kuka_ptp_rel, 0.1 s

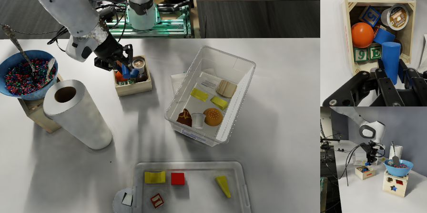R joints -20 -2 10 -132 20 121 -32, 471 -22 114, -8 31 -95, -17 93 32, 26. Camera 918 110 670, -48 -2 -88, -1 100 -1

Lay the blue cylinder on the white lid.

PTP_REL {A1 0.62, A2 0.57, A3 0.25, A4 1.52, A5 -0.16, A6 0.14, A7 0.14}
GRIP(0.0)
